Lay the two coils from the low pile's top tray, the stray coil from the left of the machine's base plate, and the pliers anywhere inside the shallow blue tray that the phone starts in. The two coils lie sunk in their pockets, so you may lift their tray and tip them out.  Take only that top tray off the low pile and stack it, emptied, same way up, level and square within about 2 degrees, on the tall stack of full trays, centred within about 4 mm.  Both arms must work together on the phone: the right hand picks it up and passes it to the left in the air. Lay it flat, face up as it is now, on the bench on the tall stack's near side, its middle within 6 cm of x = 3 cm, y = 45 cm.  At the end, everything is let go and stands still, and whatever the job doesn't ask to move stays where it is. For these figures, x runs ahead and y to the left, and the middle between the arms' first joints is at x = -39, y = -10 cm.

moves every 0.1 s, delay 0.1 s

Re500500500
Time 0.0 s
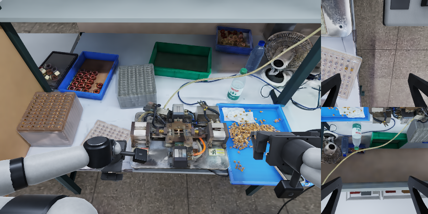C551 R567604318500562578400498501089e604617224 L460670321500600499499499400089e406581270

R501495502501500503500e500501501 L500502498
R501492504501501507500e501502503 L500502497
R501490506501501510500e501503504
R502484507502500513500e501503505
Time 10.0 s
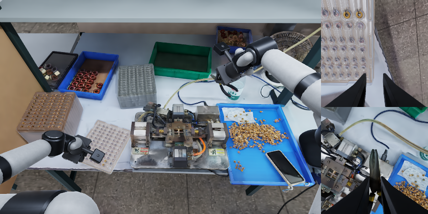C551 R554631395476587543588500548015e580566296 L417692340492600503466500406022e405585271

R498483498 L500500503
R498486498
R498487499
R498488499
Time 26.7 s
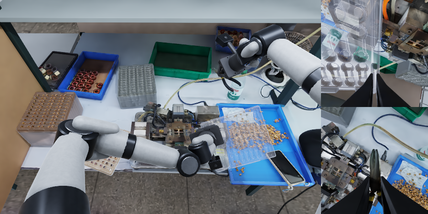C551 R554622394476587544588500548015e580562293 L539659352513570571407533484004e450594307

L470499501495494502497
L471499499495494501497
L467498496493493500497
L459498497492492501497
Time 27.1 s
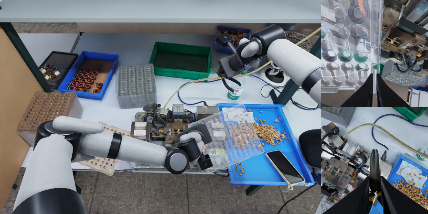C551 R554622394476587544588500548015e580562293 L527659351506575565409531473004e442590305

L470499500495494502497
L472499498495495502497
L469498495493494501497
L459497497492492501497
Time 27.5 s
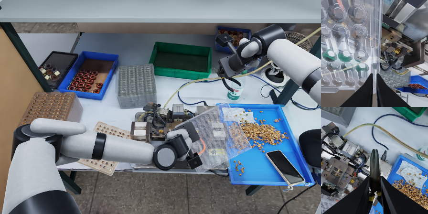C551 R554622394476587544588500548015e580562293 L515659350501581559411527463004e434587301

L470498499495494501497
R504505497500501500490 L473499497495495501497
R509510495500502500490 L469499495493494500497
R512514494499503500490 L460498497493492500497
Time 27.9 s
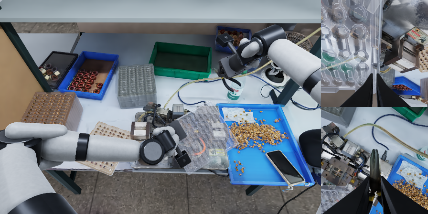C551 R555622393475586544588500548015e580562293 L503658348495586552414523454004e427584295

R510514494499503500490 L471498500496494500497
R513520491499504500490 L474499498495494500497
R518526488499505500490 L471498496494494499497
R525532486499506500490 L461499497494492499497
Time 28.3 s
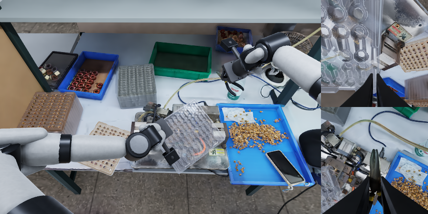C551 R559626391477586546590500544015e584563291 L491658348491589544419519444004e420581290

R519525489499505500490 L472500498496494500497
R517522489499505500490 L475500498496494499497
R517523489500505500490 L472500496494493498497
R521529486499506500490 L460500498494490499497
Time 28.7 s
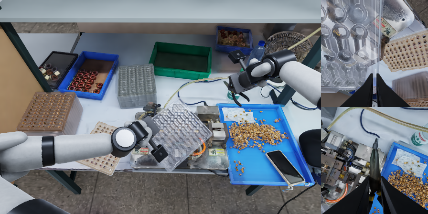C551 R566635387481586547593500537015e589566287 L479658347488592538425517436004e415578283

R519525488498505500490 L472501498496494499497
R517523488498504500490 L474502498497494499497
R517524488500505500490 L469503498496492498497e494490486
R521530485499506500490 L460503498495490498497e493489483
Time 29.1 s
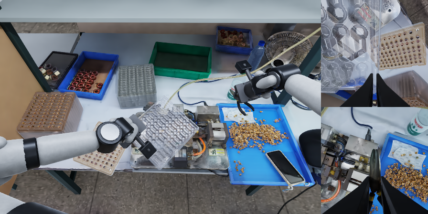C551 R573643383484586548595500531015e592568285 L468658347486594531432514428004e412575277

R518526486498505500490 L471500500497493499497
R517523488499505500490 L474500499497493498497
R517523489500505500490 L471501500497491497497
R522528486499506500490 L459503500496489498497
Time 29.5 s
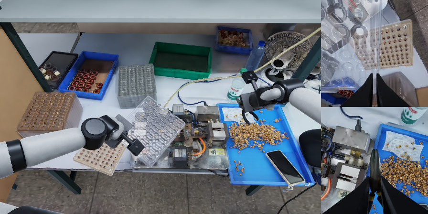C551 R580651379487586549597500525015e595571282 L456659346486596525440512421004e409572272

R517526486498505500490 L471503499497493499497
R515524487498505501490 L475503498497493498497
R516524488500505501490 L472503498496491496497
R521528485500506500490 L461504499496489497497
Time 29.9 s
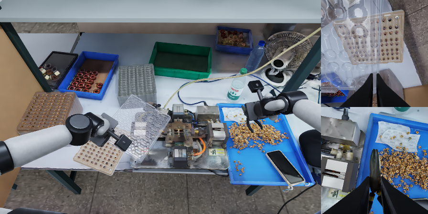C551 R587659376490586550598501518015e597573280 L445660347485597520450510414004e408571268

R518525484498505499490 L471503499497492498497
R515525486498504500490 L476503498497493498497
R517524488500505501490 L472503499497492497497
R521529485499506500490 L462504499497490497497
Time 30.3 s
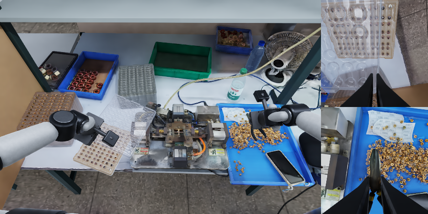C551 R594668371493586551599501512015e599576279 L433661347486598514461508408004e407570266

R516524485498505500490e500505500 L472503498498492498497
R516524485498504500490e499505501 L476503498497493498497
R515523488500504500490 L473503500497492496497
R514526488501504500490 L463503500497490497497
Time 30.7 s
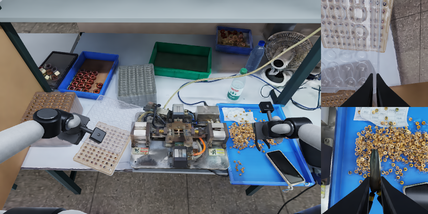C551 R600677365497587550600501506015e600579278 L420662347487599510472506404004e406570264

R511524486499503500490 L475503497497493498497
R512526482498503500490 L476504498497494498497
R512526483 L472503501498493497497
R513530480499503500490 L462504502498491498497
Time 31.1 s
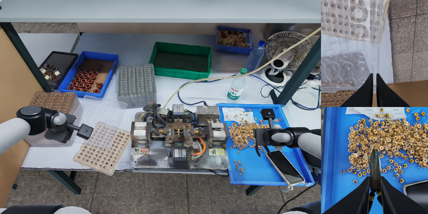C551 R603685362497586551600502502015e601582278 L408663347489599506482504402004e405571264

R510526481497502499490 L478503499498495499497
R506525482 L479504500498496499497
R505525483 L475504504499496499497
R505530480 L464504505500494499497
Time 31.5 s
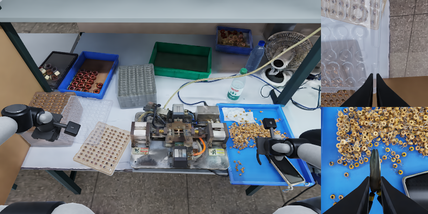C551 R606693357499586551600501500015e602586277 L396664349489599504490502401004e405573266

R504527480 L479504502499497499497
R503522485 L482505504499498499497
R502519490 L478505508500498499497
R501522489 L467505508501496500497
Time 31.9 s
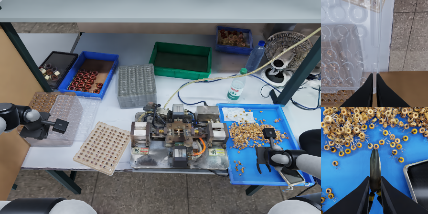C551 R608702351500587550600501499015e602590277 L385665351489599503496503400004e405576268

R499519489 L478505502
R499515493 L481507503
R500513498 L478507507500501499497
R500511499 L474511505
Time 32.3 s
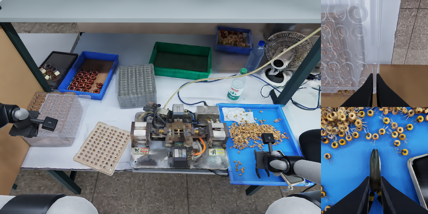C551 R608707348500587549600500499015e602594277 L374666353488599504498504400004e405580272

R498510498 L481517501
R498506499 L495519501
R500503500e496500504 L503517501
R501502500500499500526e496499504 L503511501
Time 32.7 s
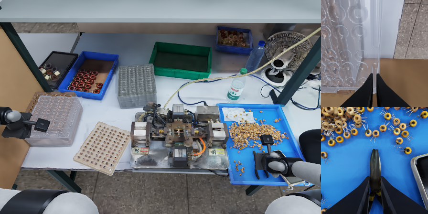C551 R608710348500587549600501499015e601595278 L366672354487599503500503400004e407586277

R499501500500500501526 L501506502
R499501500500500501522 L500502501
R499502498500500500505 L501502501
R499495497 L502501500500500500514
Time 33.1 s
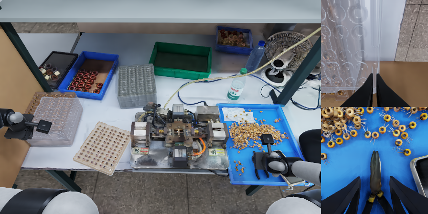C551 R608710348499587550600501500039e601595279 L366674354488599504500504400004e407588278

R500487497 L502501500500500500512
R502474496 L502500501500500499510
R503464496
R510463492502500500540 L501497499
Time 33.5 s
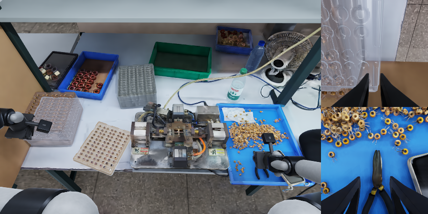C551 R608704347499587550600501500039e602590276 L366674354487599504500504400015e407588278

R517465488504499501540 L501493500
R514479488502499501538 L501492501
R519489486504497501518 L507493500500500503500
R520493483508494503508 L511490501501500506500
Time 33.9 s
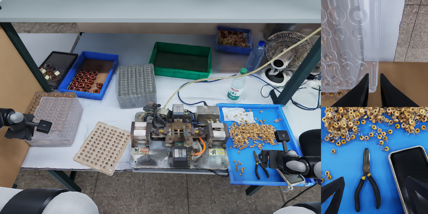C551 R613692344497584554600502502086e605581269 L367673354487599502500502400015e407587278

R529495475508495503500 L512488503502500507500
R534500470506496503500 L513489503502499509500
R532501473507495503500 L515492501501499510500
R530501476507495502500 L518495502501501510500
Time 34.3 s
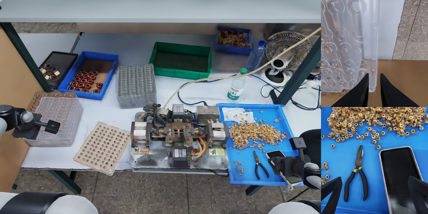C551 R622689337487576564599507511089e607580263 L373672354477597503500503400015e406582274

R522503481503497501500 L510494503501500507500
R515503485502497501500 L506494502501500506500
R512499491504497502500 L505494501501499506500
R515500489504498501500 L511497501500500505500
